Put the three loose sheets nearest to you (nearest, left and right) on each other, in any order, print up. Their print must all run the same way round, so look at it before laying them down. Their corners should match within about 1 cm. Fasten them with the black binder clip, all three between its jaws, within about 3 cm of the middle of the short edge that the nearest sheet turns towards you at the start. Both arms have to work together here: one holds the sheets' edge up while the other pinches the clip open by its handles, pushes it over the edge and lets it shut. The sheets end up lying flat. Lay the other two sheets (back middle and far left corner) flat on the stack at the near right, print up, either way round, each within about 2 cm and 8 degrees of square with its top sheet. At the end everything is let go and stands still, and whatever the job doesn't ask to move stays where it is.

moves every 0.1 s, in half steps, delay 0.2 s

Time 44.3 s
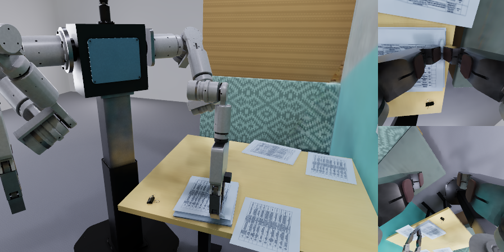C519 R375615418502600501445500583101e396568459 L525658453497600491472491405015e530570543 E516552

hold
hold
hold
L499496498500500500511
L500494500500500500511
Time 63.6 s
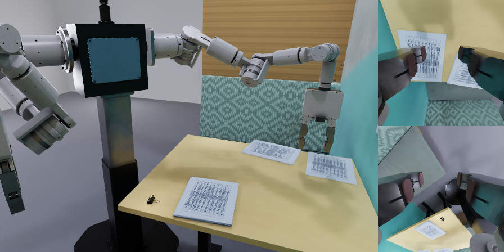C519 R374615418502600501445500584101e396568459 L650633551500600500407500537101e585540597 E516552

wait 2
L502506506
L504512515500502500500
L509528534502504499489
L514540547502506499489
L518558568501508502487
L522568579500508500485
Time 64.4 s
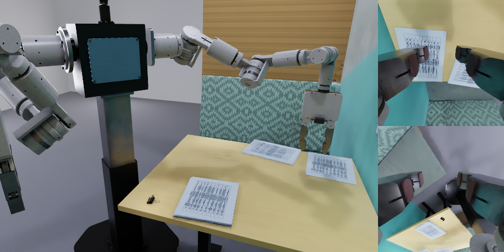C519 R374615418502600501445500584101e396568459 L651638556501600500408501539090e585542600 E516552

L517576573500506500482
L513578558501504502480
L505568532501502502491
L499554508
L498538501500500500506
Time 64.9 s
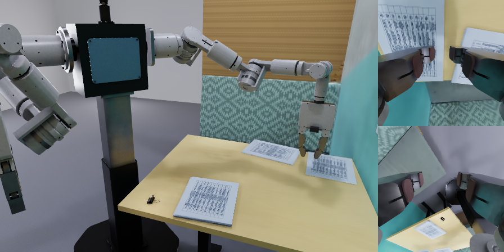C519 R375615418502600501445500583101e396568459 L656657573501600500410500544045e583548608 E516552

L498526501
L500514500500500500494
L499510498500500500489
L500508500500500500490
L498506501500500500494
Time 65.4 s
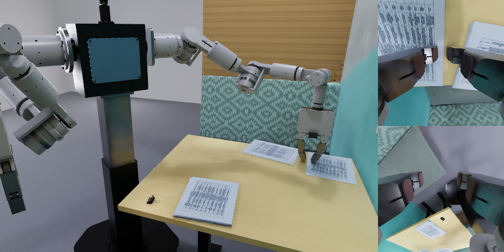C519 R375615418502600501445500583101e396568459 L656662572501600500410501544034e583550608 E516552

L498506501500500500496
L500506500500500500490
L500506500500500500505
L500508500
L500504500
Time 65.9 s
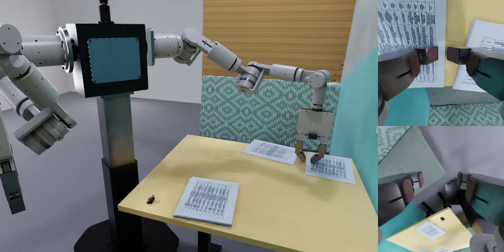C519 R375615418502600501445500583101e396568459 L656663573501600500410501544015e582551608 E516552

hold
L500494500
L500488500
L500478500
L500472500
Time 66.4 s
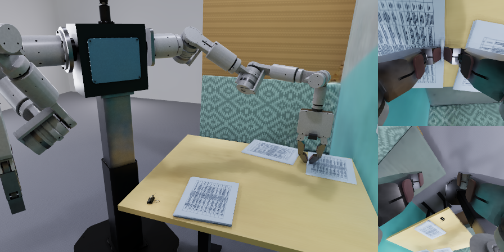C519 R375615418502600501445500583101e396568459 L655663572500600500410500544016e583550608 E516552

L502470499
L502470499
L502476499
L502482499
L500490500
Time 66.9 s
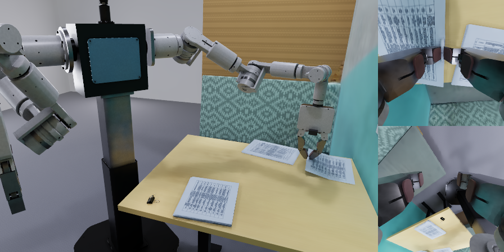C519 R375615418502600501445500583101e396568459 L655656572500600500411500545016e583549609 E516552

hold
hold
hold
hold
L483486485
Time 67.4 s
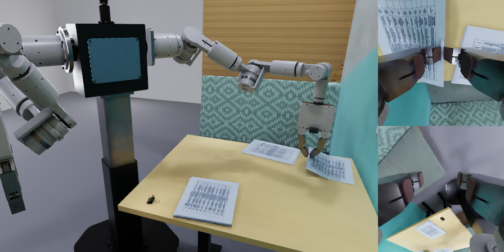C519 R375615418502600501445500583101e396568459 L655655572500600500411500545016e583549610 E516552

L468472469500498500500
L463468463
L463466463
L453466456500498500500
L445466446500496500500
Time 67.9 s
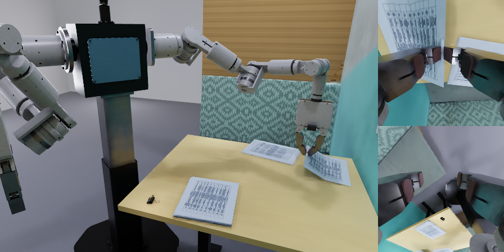C519 R375615418502600501445500583101e396568459 L647646564501600500410500543016e582552609 E516552

L428472432500496500500
L414474417500494500500
L405488412500494500500
L405498412500496500500
L402502411500496500500
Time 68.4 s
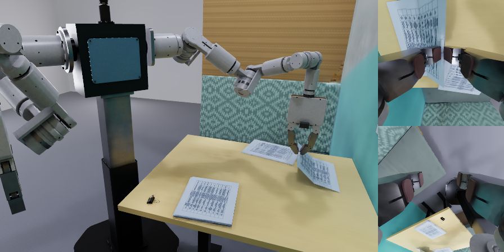C519 R375615418502600501445500583101e396568459 L626640545500600500407500536016e579558603 E516552

L402500411499494498500
L402502414498494501500e476526450
L400502416498494501500e475522446
L400500416500496500500
L398500415500496500500
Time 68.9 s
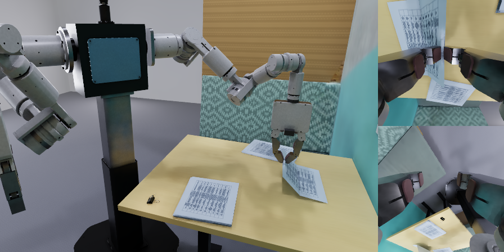C519 R375615418502600501445500583101e396568459 L601641523500600500404500530016e571565589 E516552

L396500416
L396500419
L394502420
L394502423
L391500426
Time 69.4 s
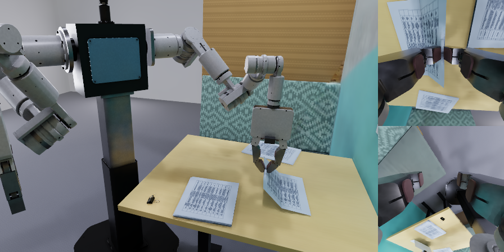C519 R375615418502600501445500583101e396568459 L574641502500600500404500528016e561570571 E516552

L390500429
L385500435
L383500442
L388500464
L395502483
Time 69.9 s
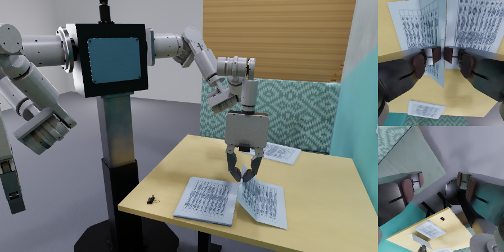C519 R375615418502600501445500583101e396568459 L548641487500600500404500528016e548572558 E516552

L390510506
L383518523
L383530529e453544509
L387538528e456540512
L407538525
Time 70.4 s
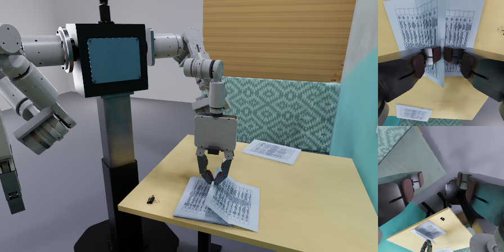C519 R375615418502600501445500584101e396568459 L516645489501600500404501528016e533580553 E516552

L419536521
L438532516
L452530513
L462528513
L463528511
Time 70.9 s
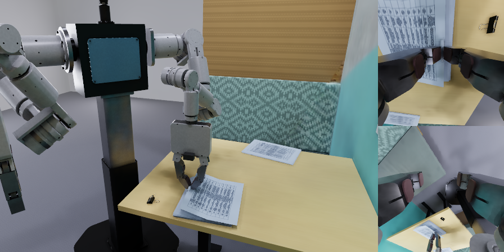C519 R375615418502600501445500584101e396568459 L499654493501600501404501529016e525587556 E516552

L471522508
L478518507
L488510504
L497504502e490506503
Le491506502
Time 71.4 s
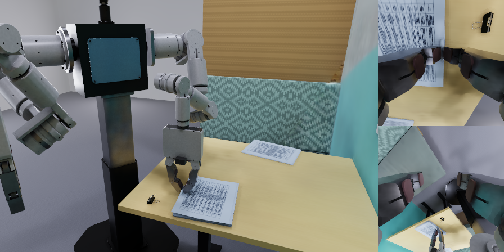C519 R375615418502600501445500584101e396568459 L494658495501600500404500529016e522590557 E516552

hold
hold
hold
L500498500500498500510
L500494500500498500510
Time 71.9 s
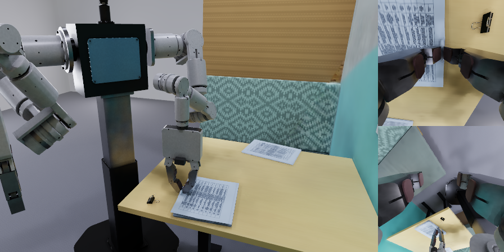C519 R375615418502600501445500584101e396568459 L493658495501600500404501529019e520590557 E516552

L499490498500500500511
L499486498500500500508
L500478500500500500515
L500472500500500500515
L500472497
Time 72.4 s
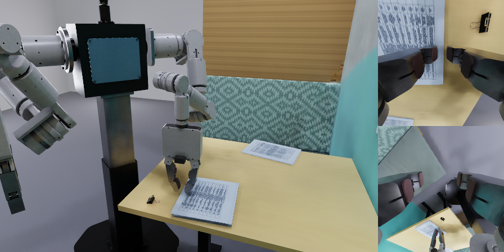C519 R375615418502600501445500584101e396568459 L493654495501600501404501529045e520589556 E516552

L499472496
L495460491500514500500
L490446487498528501507
L487456480498546501524
L482472474500560500521
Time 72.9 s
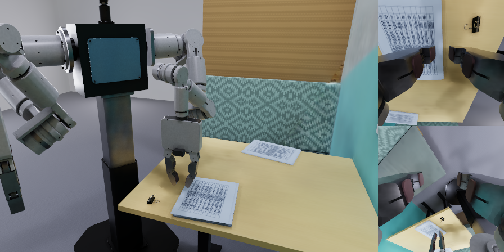C519 R375615418502600501445500584101e396568459 L492645494500600501408500538049e520584551 E516552

L478486469499574498536
L473494465499584498528
L473500465500586500513
L473500465500586500500
L476498470499574498500
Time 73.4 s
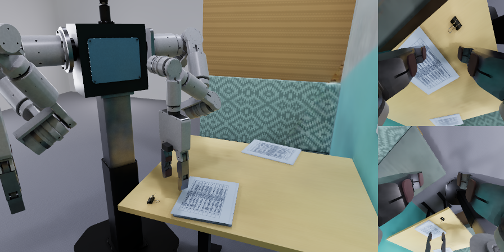C519 R375615418502600501445500584101e396568459 L483641485499600500464499593101e524573542 E516552

L477498475499564498500
L481498479500552500500e482488484
L486498483500540500500e476498489
L487500490500526500500
L493500495500516500500
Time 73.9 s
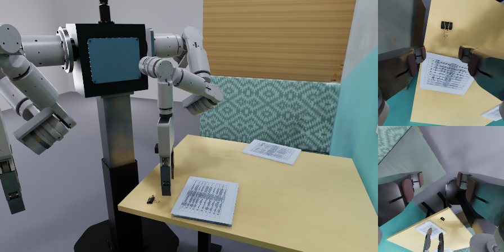C519 R375615418502600501445500584101e396568459 L479641480500600500513500599102e524566537 E516552

L496500498500508500500
Le490506500
Le490508500
hold
hold
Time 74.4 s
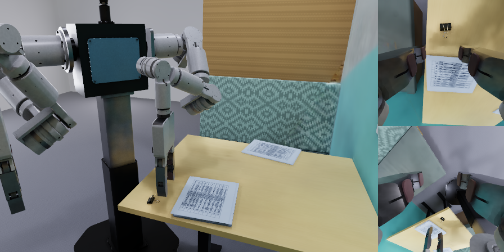C519 R375615418502600501445500584101e396568459 L478641479500600500520500598102e522566536 E516552

hold
B497497500
B493495500
B489492500
B486490500
B485490500
B485489500
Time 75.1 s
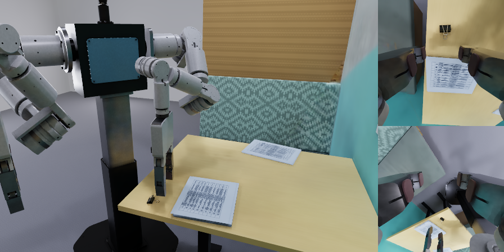C519 R373615419502600501445500584101e394568460 L476641480500600500520500598102e520566537 E516552

B485489500
B485489500
B484489500
B484489500
B485489500
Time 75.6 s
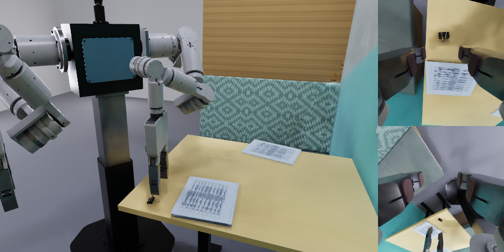C519 R367615421502600501445500584101e388568462 L470641482500600500520500598102e514566539 E516552

B485490500
B485490500
B485490500
B485489500
B484489500
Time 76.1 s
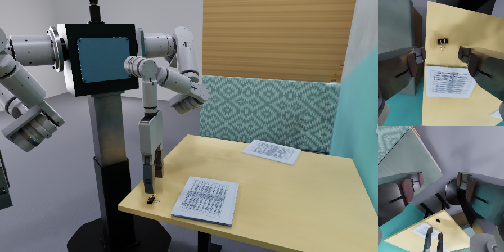C519 R362615423502600501445500584101e383568464 L465641484500600500520500598102e509566541 E516552

B488492500
B492494500
hold
hold
hold
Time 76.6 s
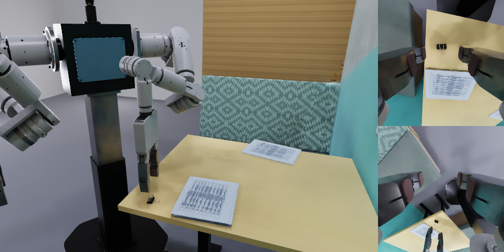C519 R358615424502600501445500584101e379568466 L461641485500600500520500598102e505567543 E516552

hold
L500512500500498500494
L500524500500498500494
L500550500500496500486
L499568498500494500484e481544525
L500572503500496500492e477550529
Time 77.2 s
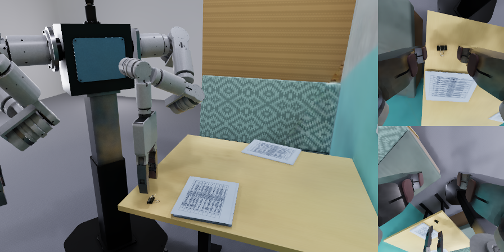C519 R358615424502600501445500584101e379568466 L461648485500600500518500598078e504570545 E516552

L495570507501498502491
L498552504
L502534503
L501518502500500500488e474524513
L501510502500500500490e469524512
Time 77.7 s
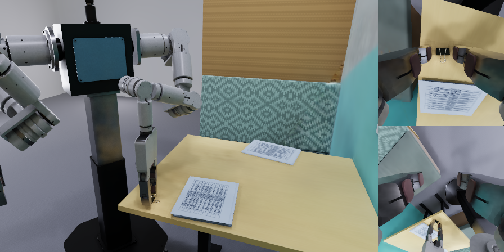C519 R358615424502600501445500584101e379568466 L461661485500600500516500599061e501577550 E516552

L492506503501500502490
L497504500500500500487
L500504500500500500509
Le484510505
Le481510505
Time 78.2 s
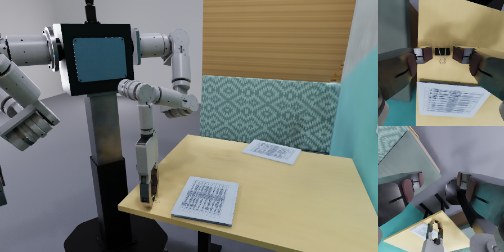C519 R358615424502600501445500584101e379568466 L461662485500600500516500599046e498580551 E516552

L496502501
L499490498500500500505
L499478498
L500456500
L500438500
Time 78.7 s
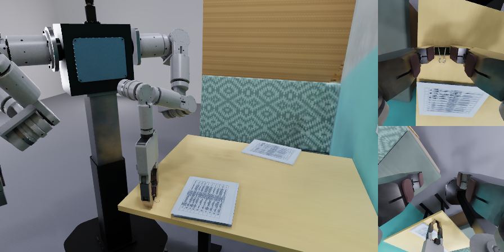C519 R358615424502600501445500584101e379568466 L461659486500600500517500599045e496580550 E516552

L499432496
L499430496
L499448496
L499466496
L500484500e509488493
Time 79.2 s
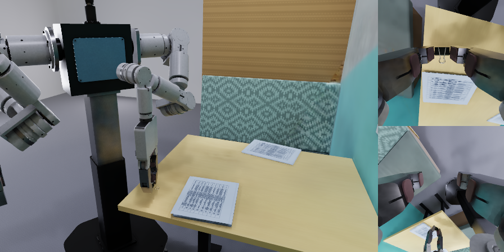C519 R358615424502600501445500584101e379568466 L461645485500600500517500599045e495575547 E516552

L500496500e512492496
hold
hold
hold
hold
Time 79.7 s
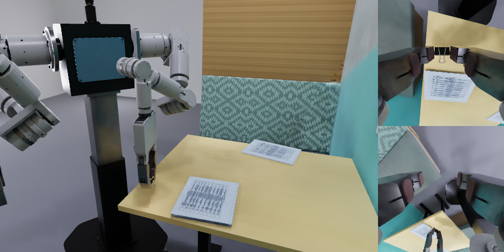C519 R358615425502600501445500583101e380568466 L460642485499600500517500599045e496573547 E516552

B499504505
B497509510
B496514514
B495517518
B495519520
B495519520
B495519521
B495519521
